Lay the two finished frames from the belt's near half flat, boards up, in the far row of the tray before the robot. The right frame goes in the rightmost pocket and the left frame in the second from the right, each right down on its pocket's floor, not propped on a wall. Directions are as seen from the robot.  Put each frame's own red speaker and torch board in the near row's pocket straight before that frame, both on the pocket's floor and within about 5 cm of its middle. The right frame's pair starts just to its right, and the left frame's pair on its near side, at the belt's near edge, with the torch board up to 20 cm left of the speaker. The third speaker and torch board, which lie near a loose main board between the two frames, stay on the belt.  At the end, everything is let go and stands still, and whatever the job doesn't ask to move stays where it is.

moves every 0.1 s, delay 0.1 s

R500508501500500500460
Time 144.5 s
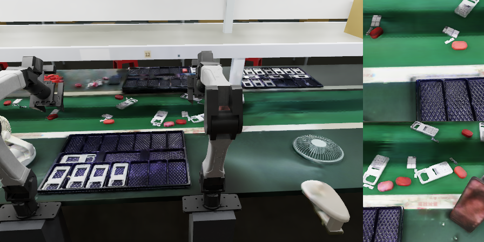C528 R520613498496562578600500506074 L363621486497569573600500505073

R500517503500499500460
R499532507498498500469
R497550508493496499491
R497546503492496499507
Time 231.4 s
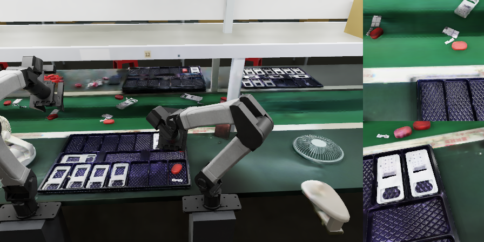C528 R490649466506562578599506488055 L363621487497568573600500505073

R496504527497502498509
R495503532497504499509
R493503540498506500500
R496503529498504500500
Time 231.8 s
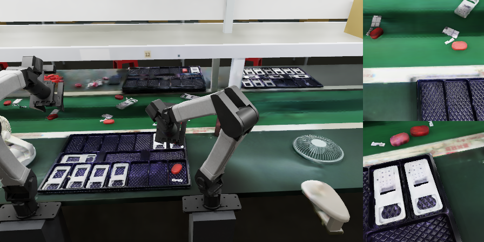C528 R487649478511564576598505482064 L363621487497568573600500505073

R496503529498505500509
R495503533498506500509
R493503541498507501505
R496504530499505501500
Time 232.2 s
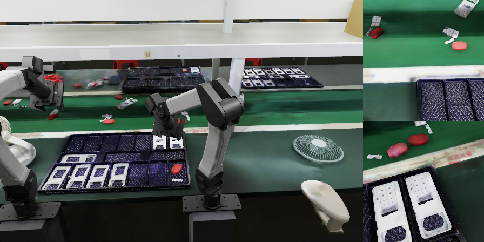C528 R485649489515565574597505476074 L363621487497568573600500505073

R496504530499506501500
R495505534498507501500
R494505542498508501500
R498507529498507501500
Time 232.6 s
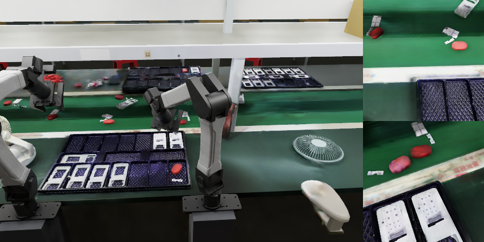C528 R482648501519565573595506470074 L363621487497568573600500505073

R498507528498507502500
R497507532498508502500
R495507541498510502500
R497508529498508502500
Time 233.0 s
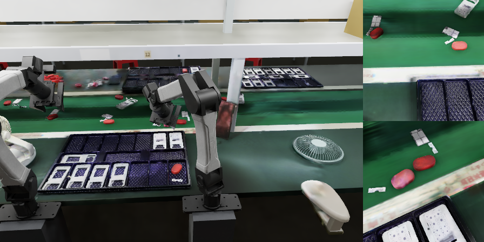C528 R480648512523566571593507463074 L363621487497568573600500505073

R497509530499508502500
R497508533498509502500
R497509539499510502500
R498511540499510502500
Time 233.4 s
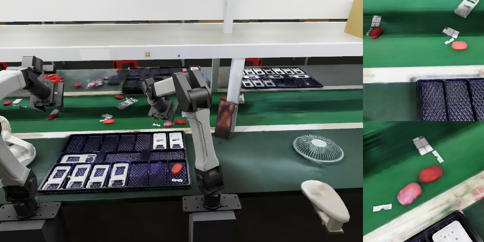C528 R477648524527567569590508457074 L363621487497568573600500505073

R498513538498510501500
R499513532499509501500
R500515527499508501500
R502517522498508500500
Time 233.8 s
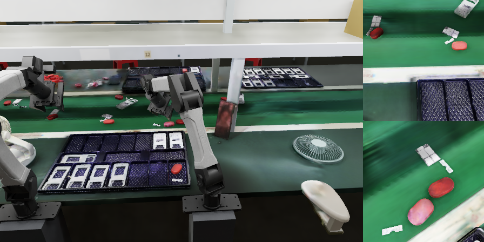C528 R475649534530569566587509451074 L363621487497568573600500505073

R502518521498507499500
R503519517498507499500
R505517512498506499500
R506517509499505499500
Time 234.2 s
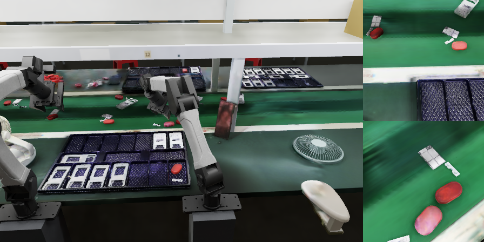C528 R473651540532570564585509448074 L363621487497568573600500505073

R507518507499505498500
R507520506498505497500
R507522506497504497500
R507523505497504497500
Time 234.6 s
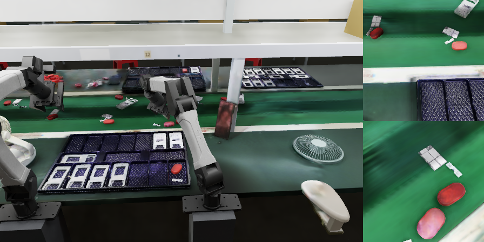C528 R473652542533570563584509446074 L363621487497568573600500505073

R507520504497504498500
R508517503498504498500
R507514502499504498500
R507513502499503498500
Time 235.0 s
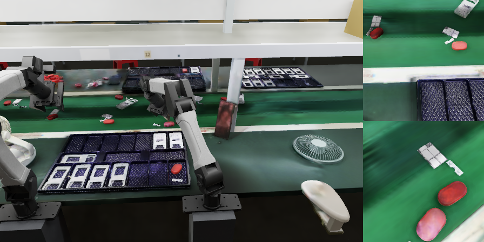C528 R473654542534571562584508446074 L363621487497568573600500505073

R507514502499503498500
R507514502499503498500
R506512501499503498500
R504508501
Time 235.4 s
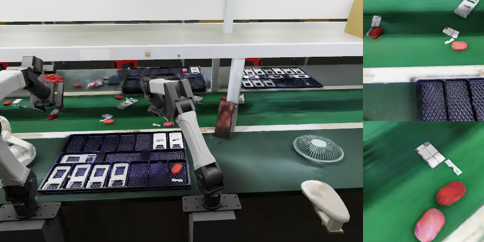C528 R474657543536571561583506444074 L363621487497568573600500505073

R502503501
hold
hold
hold
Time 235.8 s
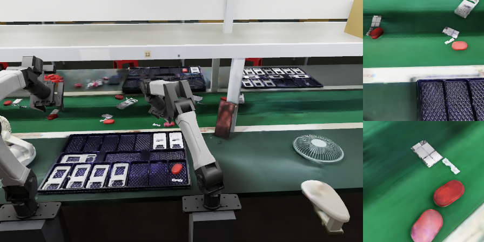C528 R475657543537571560582506443074 L363621487497568573600500505073

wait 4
R504500505
R507500510
R513504516498499500500
R515509516497499499500
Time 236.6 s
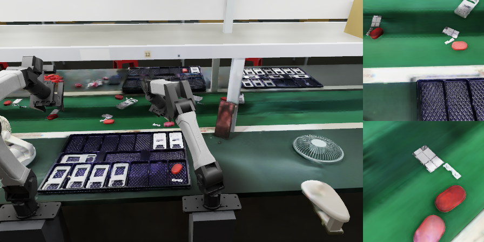C528 R477656547538570561581507442074 L363621487497568573600500505073

R510511511496498499500
R504515503495497499500
R497516499495496499500
R495516498495496499500
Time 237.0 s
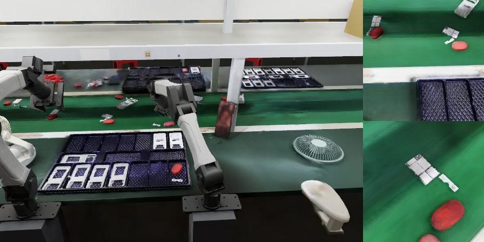C528 R481660550540570559580505441074 L363621487497568573600500505073

R496515498495496500500
R496512497496497500500
R497510497496497500500
R497510497497497500500
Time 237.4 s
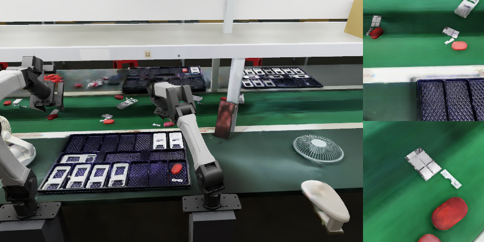C528 R481663550540571558581502441074 L363621487497568573600500505073

R497512497496497500500
R498513496496497500500
R497513496496498500500
R498510496496498500500
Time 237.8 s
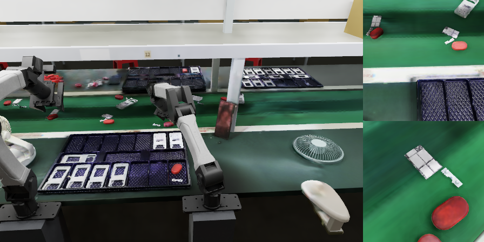C528 R481664550540572557581501441074 L363621487497568573600500505073

R498508497497498500500
R497505498498498501500
R497503498
R497504498
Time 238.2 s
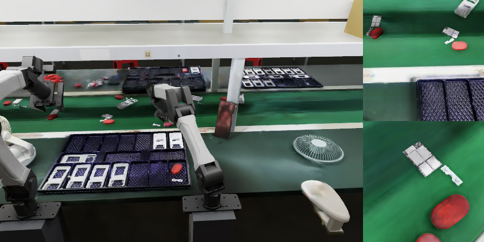C528 R481666550540572556581500442074 L363621487497568573600500505073

R498504498
R498503498
R499503498
R500502498
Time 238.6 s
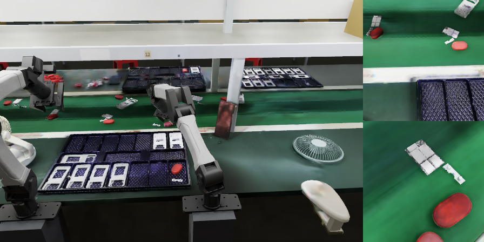C528 R480666550539573556582501443074 L363621487497568573600500505073

R501502498
R501502498
R501502498
R501501498
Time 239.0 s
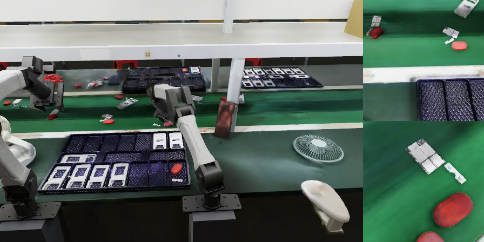C528 R480666550538573556582501443074 L363621487497568573600500505073

R501501498
hold
hold
hold
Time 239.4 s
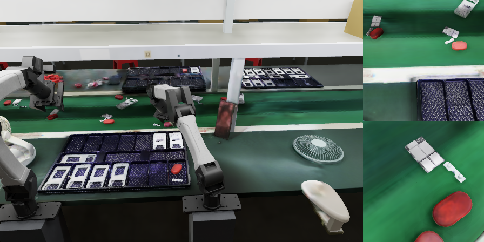C528 R480667549539574556582500443074 L363621487497568573600500505073

R500498500500500500460
R500498500500500500460
R501498499500500499460
R501498499500500499460
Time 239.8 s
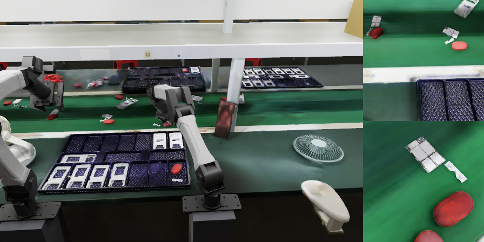C528 R480667549538574556582501443044 L363621487497568573600500505073

R501498499500500499460
R501498500500500499460
R501498500
R501498500
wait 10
R499490501502500501490
R499482502504500502490
R498468503506500503490
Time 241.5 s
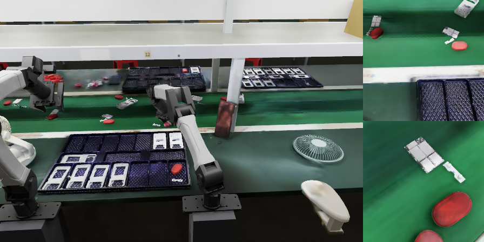C528 R481667549539573555582499443044 L363621487497568573600500505073

R496455504509499505490
R492452496510494506490
R490455487509489506490
R490468475505484505490
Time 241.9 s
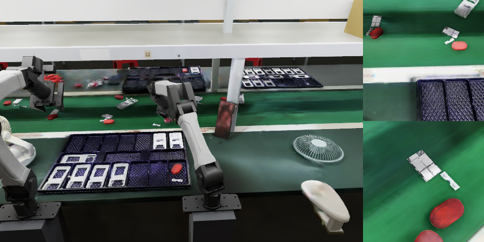C528 R482656548536569562584504446044 L363621487497568573600500505073

R489481468501481504490
R486492460498476504490
R483495456497473503490
R481495467498478504490
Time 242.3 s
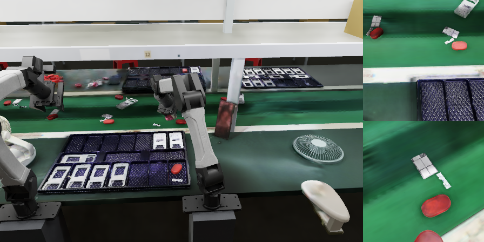C528 R484652535523570568593504464044 L363621487497568573600500505073

R480494468499478504490
R480495465500476504490
R483497470498480503490
R481495468499478504490
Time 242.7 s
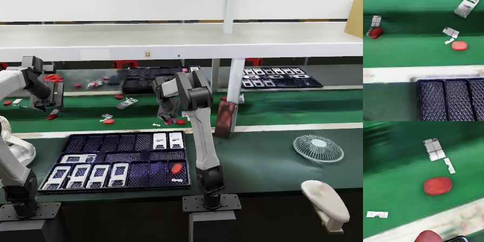C528 R483652525512571570598503480044 L363621487497568573600500505073

R481495465500476504490
R483496469499480504490
R481495468499478504490
R481496464500476504490
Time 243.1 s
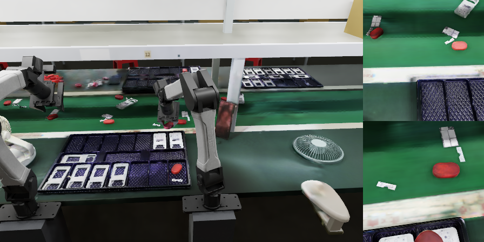C528 R482651516500572570600502498044 L363621487497568573600500505073

R483497469499480504490
R481496468500478504490
R481497464500476504490
R483498468499480504490
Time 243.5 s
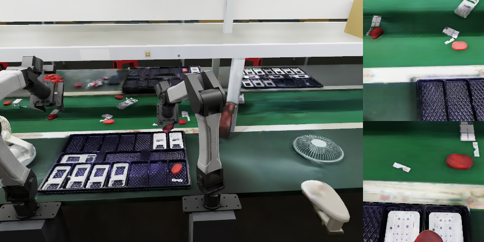C528 R483651505488573568599501516044 L363621487497568573600500505073

R482497467500478504490
R482497462500476504490
R484499468500480503490
R483497466500478504490
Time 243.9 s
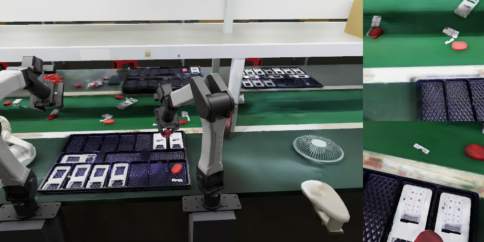C528 R482650496476573564594500535044 L363621487497568573600500505073

R484499461499476503490
R486500467499480503490
R484499465499479503490
R485501459499477503490
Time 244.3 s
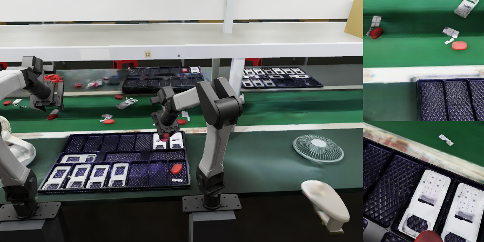C528 R481649487466574559586499551044 L363621487497568573600500505073

R486501465498481503490
R486500464499479503490
R486501460499477503490
R488502465498480503490
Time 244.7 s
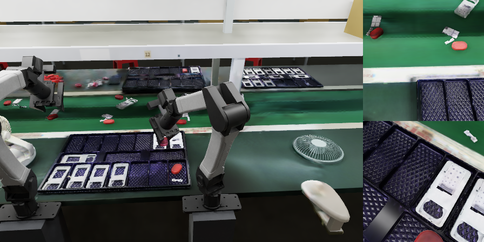C528 R480650476457575550575498566044 L363621487497568573600500505073

R486503464499479503490
R486505460499477503490
R488505464498481503490
R488510465499480503490
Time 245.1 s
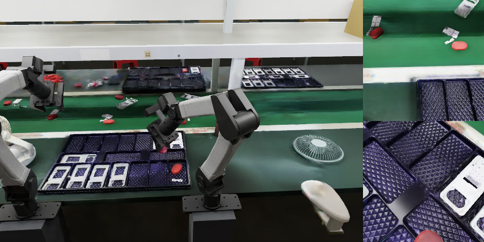C528 R480650465449576541561498579044 L363621487497568573600500505073

R488514465499481503490
R489516466498482502490
R490517477498487503490
R490518487499491504490
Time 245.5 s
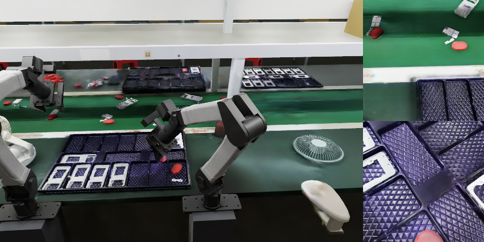C528 R479655458444576533548497588044 L363621487497568573600500505073

R492519489498494504490
R492518489497495503490
R492516490497496503490
R493515490497496503490
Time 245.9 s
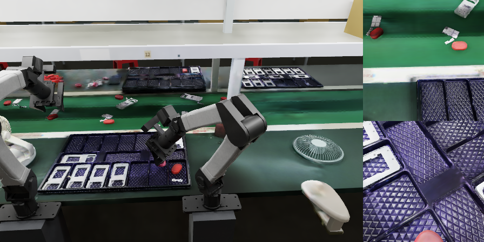C528 R479660457443575533546496589044 L363621487497568573600500505073

R493514491496496503490
R493514491496497503490
R493513491496497503490
R494513491496497502490
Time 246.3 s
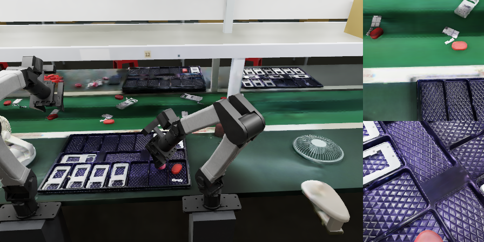C528 R478663457442575533545496589044 L363621487497568573600500505073

R494510491496497502490
R494508492497497503490
R493505492497497503490
R493505492497497503490
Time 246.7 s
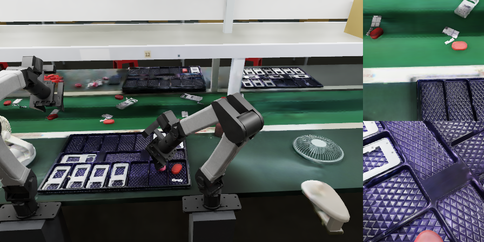C528 R479664457443575532545496589044 L363621487497568573600500505073

R493504492497498503490
R493504492497497503490
R495504492496498502490
R497503495497499502490
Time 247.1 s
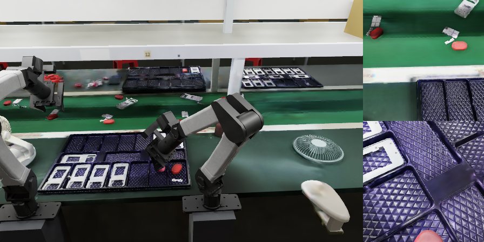C528 R478665456441575530543498590044 L363621487497568573600500505073

R498501497
R499500498
hold
hold
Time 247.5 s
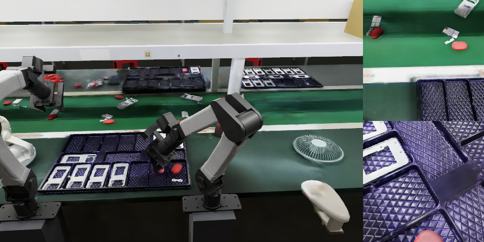C528 R477665455440575528542500591044 L363621487497568573600500505073

hold
hold
R500500501501500500516
R500500501501500500516
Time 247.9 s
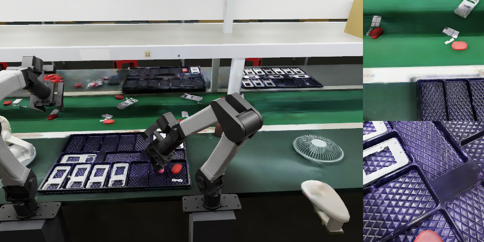C528 R477665455440575528543500590044 L363621487497568573600500505073

R500499501501500500516
hold
hold
hold
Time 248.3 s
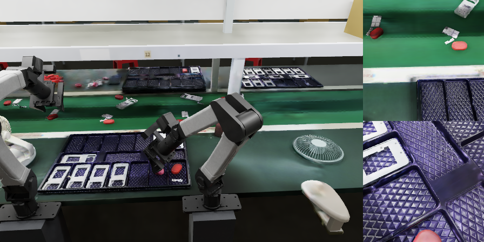C528 R477665455440575528543500591059 L363621487497568573600500505073

hold
R500492501
R501484501
R500471503
R496457509503501502500
R491452528506501504500
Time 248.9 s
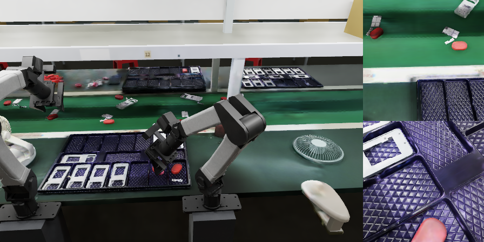C528 R480662452443578525543502590059 L363621487497568573600500505073

R490457541506501504500
R493469540505500503500
R496481540503499502500
R497487543503498502500
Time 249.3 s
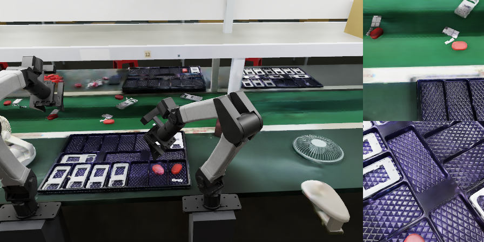C528 R477652462441575530544500590059 L363621487497568573600500505073

R496488548503498502500
R495488550504497503494
R494487552505497503494
R494489552505497503500
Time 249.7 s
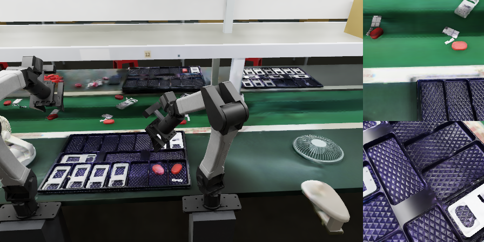C528 R477652476441575530545500589051 L363621487497568573600500505073

R495490552505498503496
R496490553505498503494
R496490553505498503500
R496490554505498503496
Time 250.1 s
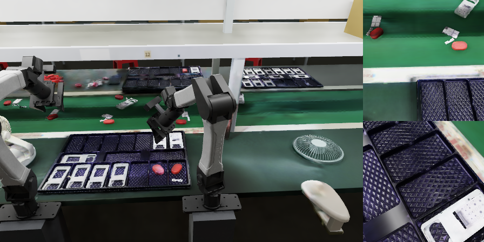C528 R476652490440574531545498589048 L363621487497568573600500505073

R497491554505498503493
R498492553505499502500
R499492553505499502500
R499493552504499502500
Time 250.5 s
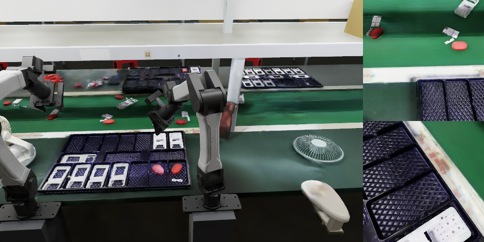C528 R474651506439572534544496590041 L363621487497568573600500505073

R501494551503499502500
R501496551503499502500
R501496552503499502500
R501497551503499502500
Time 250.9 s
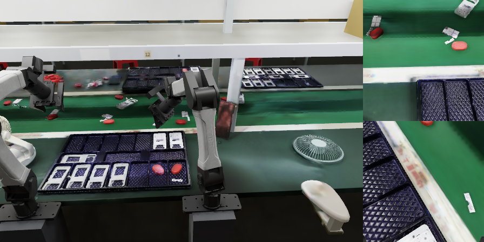C528 R473651520438570535544495589041 L363621487497568573600500505073

R502498552503499502500
R503500549503499502500
R503502545503499501500
R504502530
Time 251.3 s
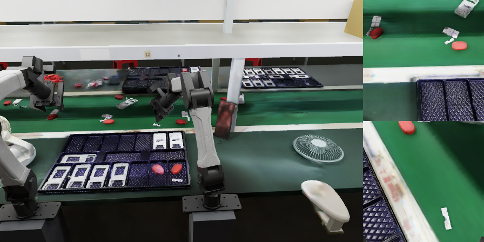C528 R472651535437569536544493589041 L363621487497568573600500505073

R504504526
R504506524500500501500
R505507526
R506509523
